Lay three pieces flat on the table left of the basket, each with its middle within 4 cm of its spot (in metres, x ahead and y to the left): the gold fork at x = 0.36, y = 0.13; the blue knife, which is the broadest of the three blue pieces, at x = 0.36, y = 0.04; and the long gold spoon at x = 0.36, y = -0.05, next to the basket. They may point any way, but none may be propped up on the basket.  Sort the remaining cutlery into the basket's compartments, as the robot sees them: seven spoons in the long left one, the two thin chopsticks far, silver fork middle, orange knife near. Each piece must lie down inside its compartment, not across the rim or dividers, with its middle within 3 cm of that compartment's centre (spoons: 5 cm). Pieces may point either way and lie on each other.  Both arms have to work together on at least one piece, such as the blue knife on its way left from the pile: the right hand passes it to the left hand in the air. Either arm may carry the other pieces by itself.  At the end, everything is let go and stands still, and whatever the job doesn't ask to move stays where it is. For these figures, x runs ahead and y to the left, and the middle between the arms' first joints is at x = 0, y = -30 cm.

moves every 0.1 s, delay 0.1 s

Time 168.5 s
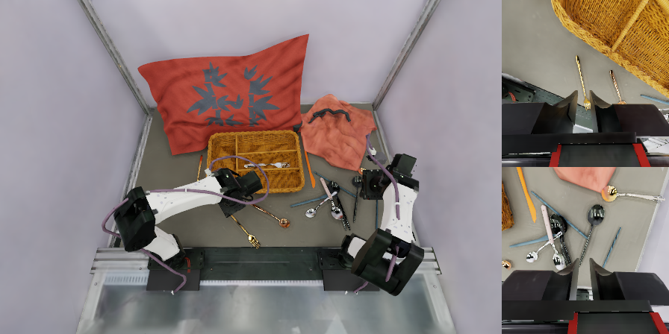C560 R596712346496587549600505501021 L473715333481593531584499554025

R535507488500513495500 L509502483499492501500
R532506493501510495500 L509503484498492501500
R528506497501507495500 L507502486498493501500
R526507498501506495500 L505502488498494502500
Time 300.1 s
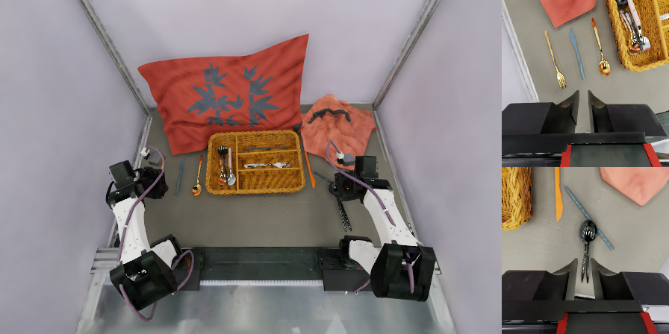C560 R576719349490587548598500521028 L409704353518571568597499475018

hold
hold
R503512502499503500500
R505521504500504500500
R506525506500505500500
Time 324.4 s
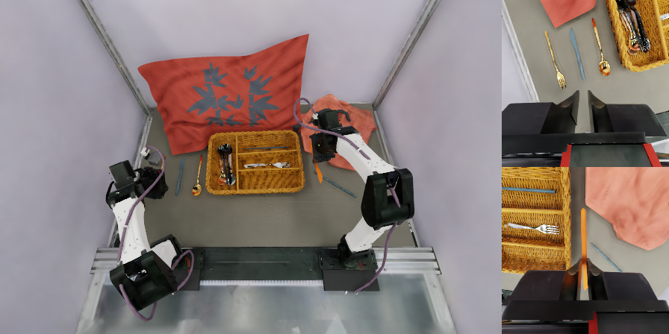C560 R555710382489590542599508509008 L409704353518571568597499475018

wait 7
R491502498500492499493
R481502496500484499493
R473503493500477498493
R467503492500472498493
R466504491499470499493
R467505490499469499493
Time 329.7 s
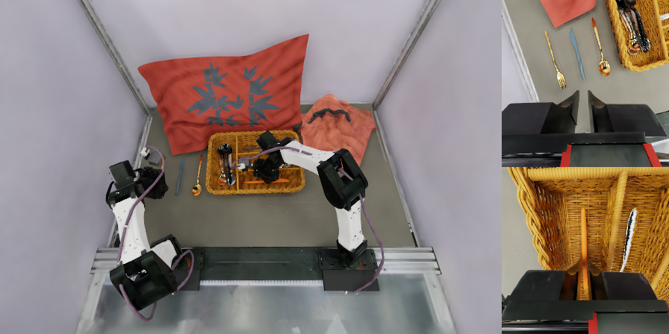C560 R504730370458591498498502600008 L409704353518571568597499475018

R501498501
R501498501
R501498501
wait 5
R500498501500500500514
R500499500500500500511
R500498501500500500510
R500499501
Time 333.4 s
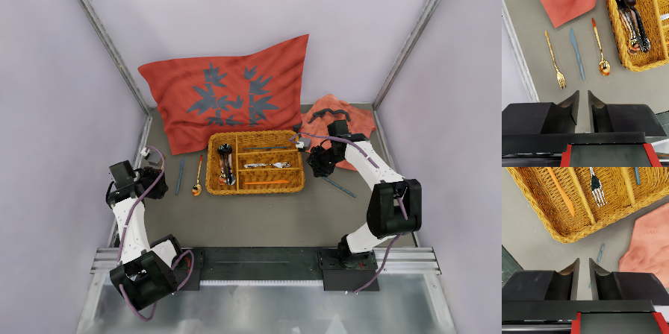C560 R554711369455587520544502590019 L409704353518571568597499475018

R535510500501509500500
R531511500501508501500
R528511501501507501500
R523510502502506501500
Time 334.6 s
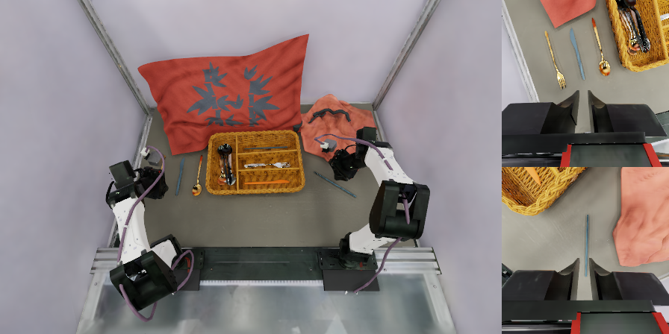C560 R574717368461588528560500580019 L409704353518571568597499475018

R506508501
R503507501
R501507501
R501507500
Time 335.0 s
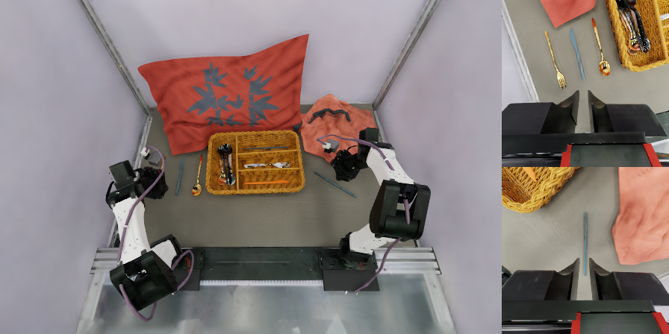C560 R576717369461587530561500580019 L409704353518571568597499475018

R501507500
R501507500
R501507500
R500506499
R500503500
hold
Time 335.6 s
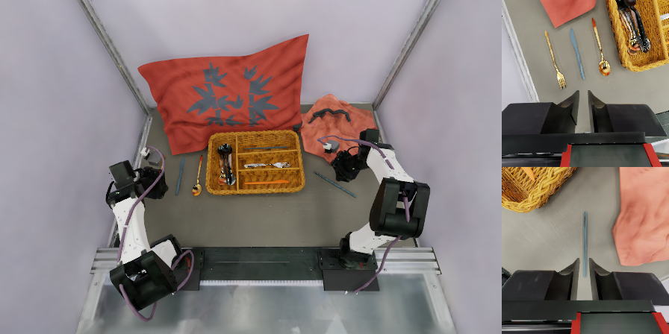C560 R576719369460587529561501579019 L409704353518571568597499475018

hold
hold
R501512500
R502522500
R503528500500501500500
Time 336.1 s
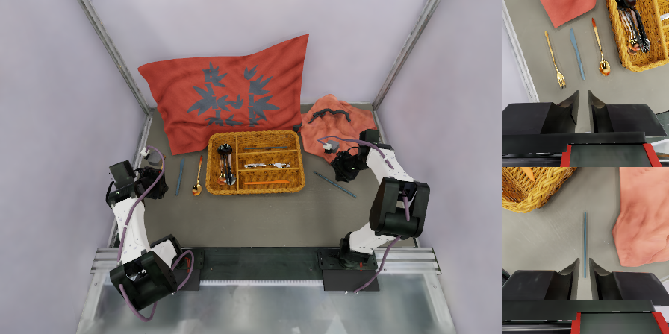C560 R576721368460587529561502579019 L409704353518571568597499475018

R503521501
R503515505
R502511506503500499500
R501512504
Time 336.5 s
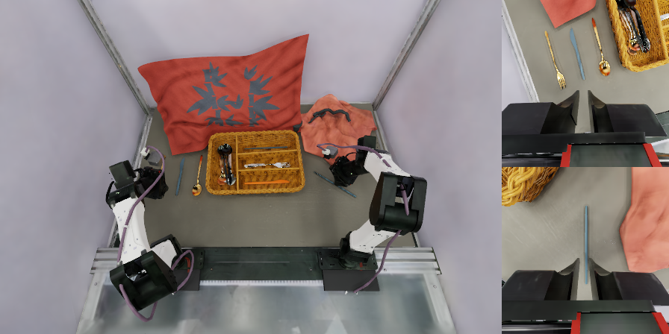C560 R577728368460587528562503579019 L409704353518571568597499475018

R500512502
R500510502
R500508503
R500508502
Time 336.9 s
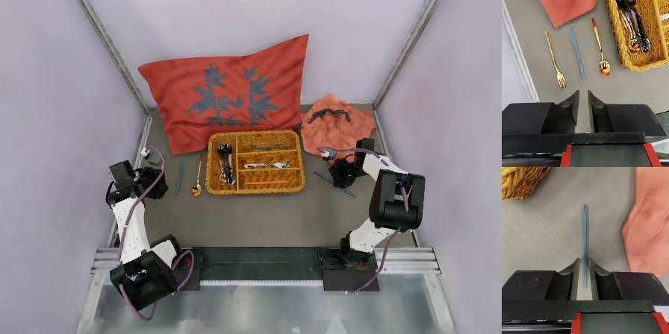C560 R577732368460587529562502579019 L409704353518571568597499475018

R500508502
R500507501
R500506501
R500504500
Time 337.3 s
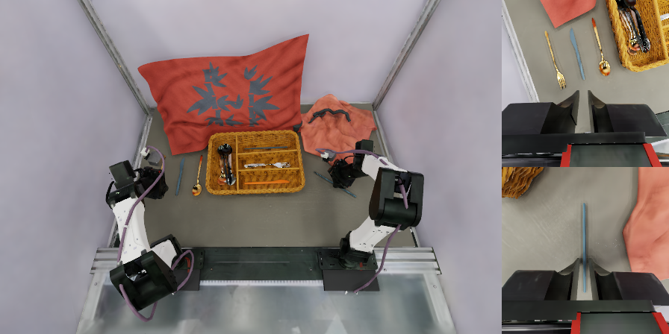C560 R577734368460587529562502579019 L409704353518571568597499475018

R500502500
hold
hold
hold
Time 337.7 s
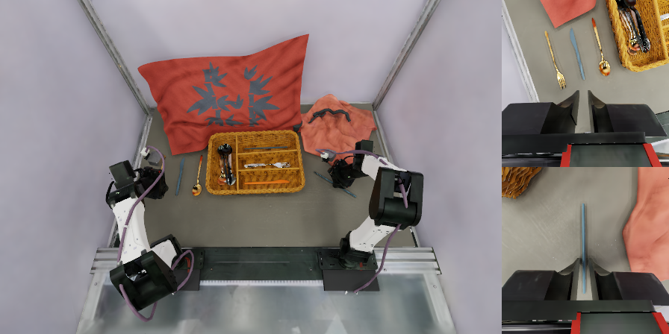C560 R577734369460587529562502579019 L409704353518571568597499475018

R500502499
R500502499
R500502499
R500502499
R500502499
R500502499
R500502499
hold
R500501499500500499481
R500501499500500499481
R499501497499500500490
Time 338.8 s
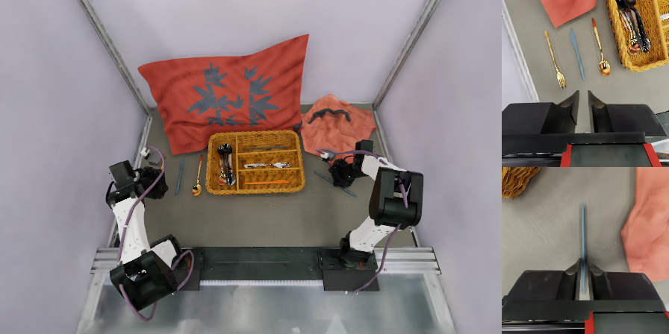C560 R577734370461587531561500579005 L409704353518571568597499475018

R499501495
R499501495
R499501496
R499485496
R499468495
R499453496
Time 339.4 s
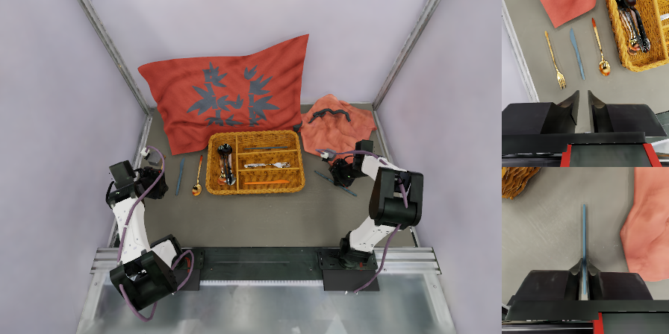C560 R577734369460587530561501579005 L409704353518571568597499475018

R500437500
R501427506503500499496
R500427503503501499496
R499447497
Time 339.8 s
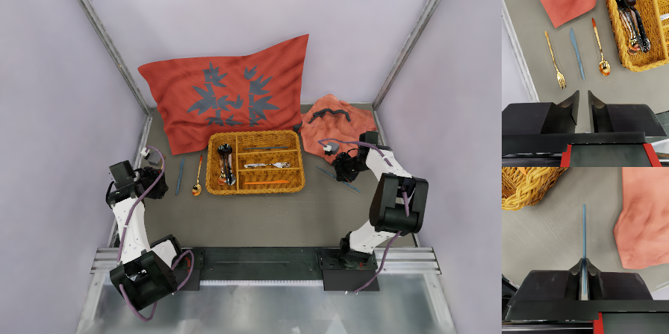C560 R577721370460587529561502579005 L409704353518571568597499475018

R498466494
R499480493
R499483497
R500483502
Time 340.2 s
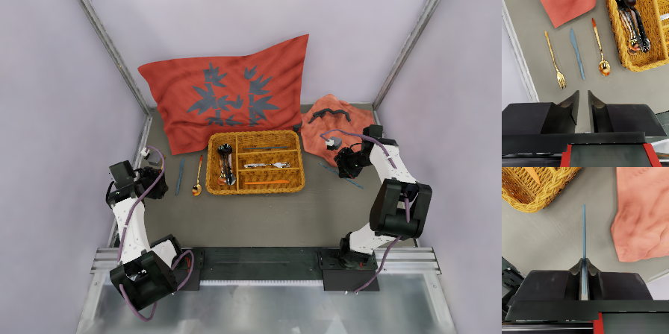C560 R577714368460587527561504579005 L409704353518571568597499475018

R500482503503500499496
R501483504504501499496
R502486504504501499496
R501492502
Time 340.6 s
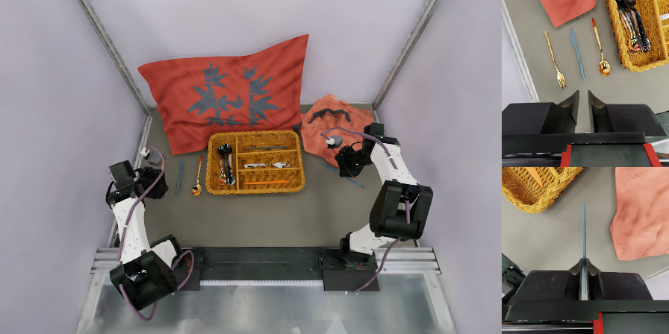C560 R577711368460587529561502579005 L409704353518571568597499475018

hold
R501502501
R501502501
R501502501
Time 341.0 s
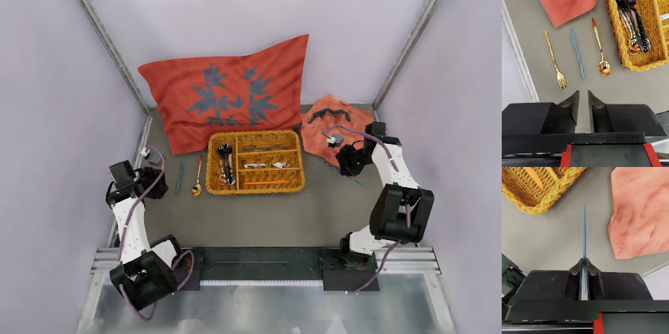C560 R577709369461587530562501578005 L409704353518571568597499475018

R500502501
R500503501
R500502501
R501502501
R500502501
R500502501
R487502508500496499496
R474502516501493499496
R463501522502490498496
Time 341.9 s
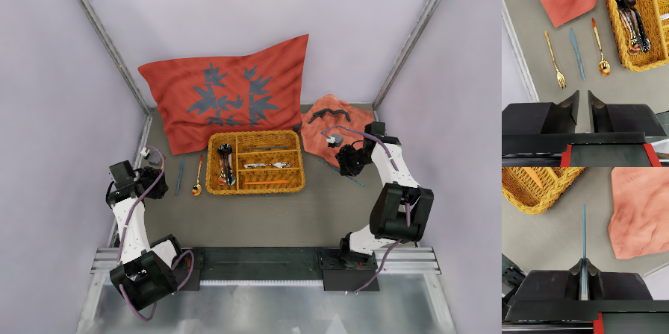C560 R576710369461587529561501579005 L409704353518571568597499475018

R459500526504489499496
R461500527504490499496
R463500527504491499496
R462500527504490498496
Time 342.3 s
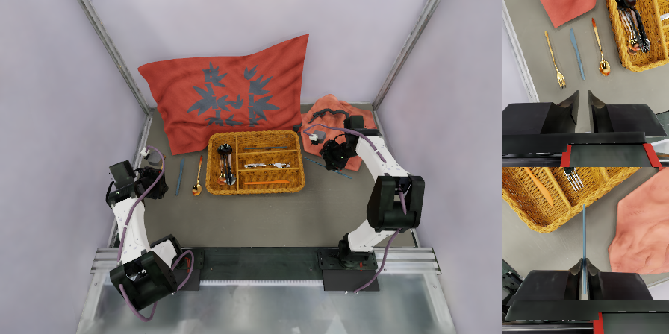C560 R563711376458587525550500586005 L409704353518571568597499475018

R461500527505490498496
R461499526505490498496
R461499526505490499496
R460500527505490499496
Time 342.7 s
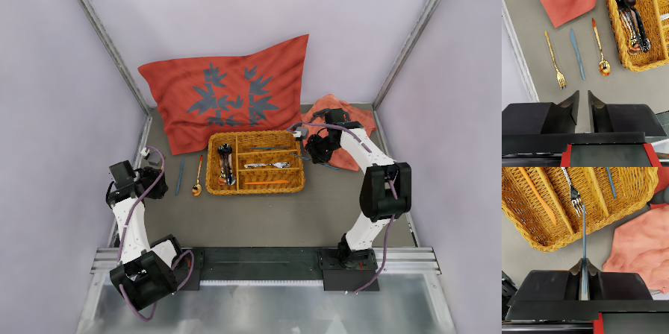C560 R551711384457587522540497592005 L409704353518571568597499475018

R461500526504490499496
R460500526504490499496
R460500525504489499496
R461500523504489499496
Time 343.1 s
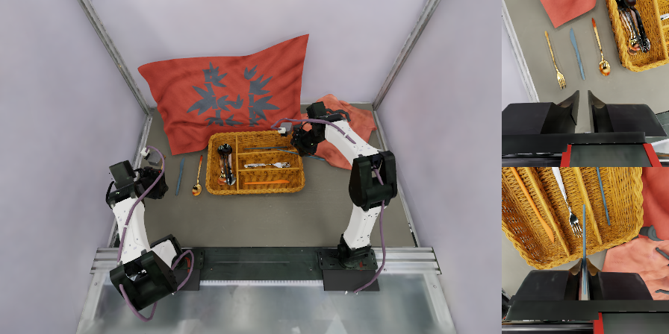C560 R536711394455587521528492596005 L409704353518571568597499475018

R461501520503488499496
R461502519503487499496
R461502518503487498496
R461502518503486498496
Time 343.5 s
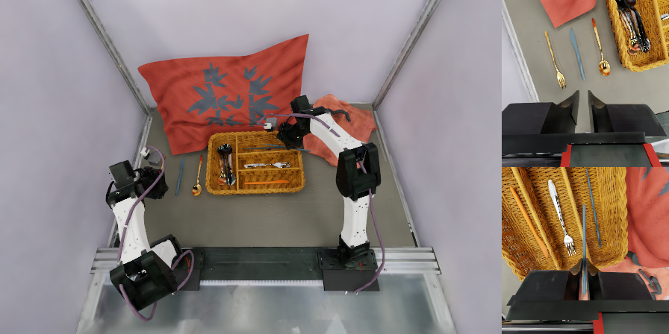C560 R525711401453586519520489597005 L409704353518571568597499475018

R461502517502486498496
R463503516502486498496
R465512513499486498496
R469520509497487498496
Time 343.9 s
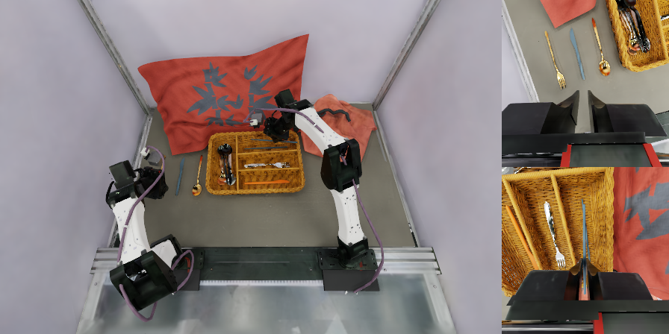C560 R511712411451585517508485598005 L409704353518571568597499475018

R478520503496489498496
R488525495493492498496
R495523490492494499496
R496519491493495501496
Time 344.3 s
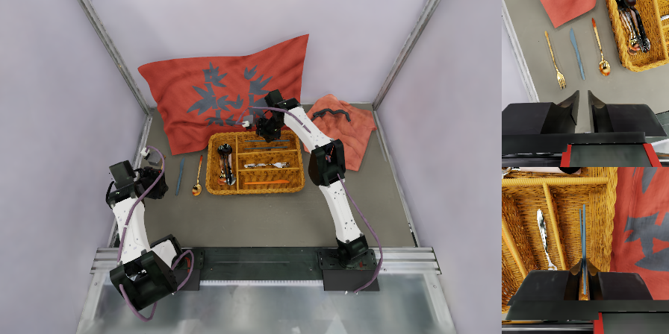C560 R506719414452587512503488599005 L409704353518571568597499475018

R495518492494495502496
R495516494495496502496
R496512496496496502496
R496509497498496502496
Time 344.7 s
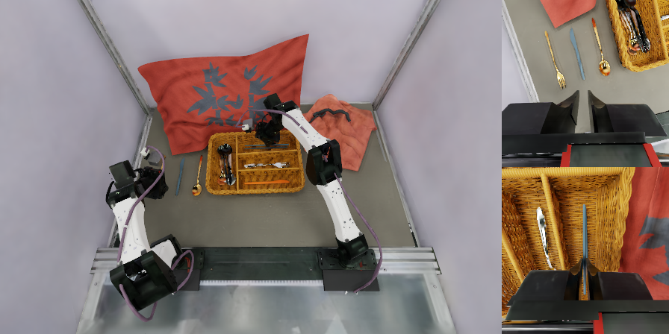C560 R506725412453588507501493600005 L409704353518571568597499475018

R497508496498496502496
R497506496499496502496
R497508496499497502496
R497511496499497502496
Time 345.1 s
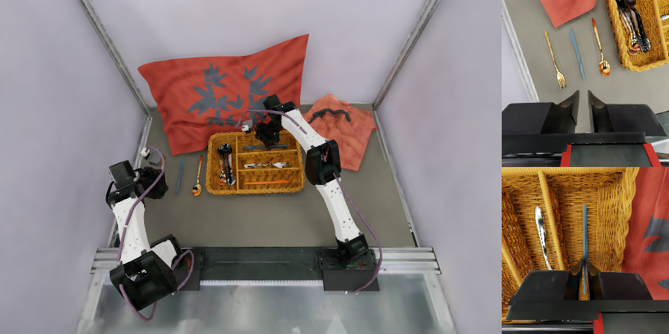C560 R506726413453588506501494600005 L409704353518571568597499475018

R498512496499497502496
R497507496499497502496
R497503497500497503496
R497500498500497503496
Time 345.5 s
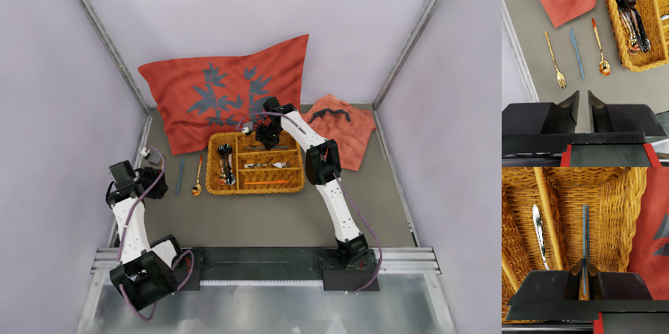C560 R506729412453588505501495600005 L409704353518571568597499475018

R497500497500497503496
R497499497500497503496
R497499497500497503496
R498498497500497502496
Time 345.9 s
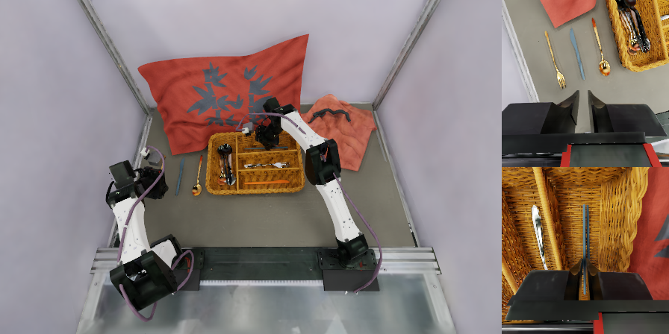C560 R506730412452588504500496600005 L409704353518571568597499475018

R498495499501498502496
R498493500
R499493501
R500492501
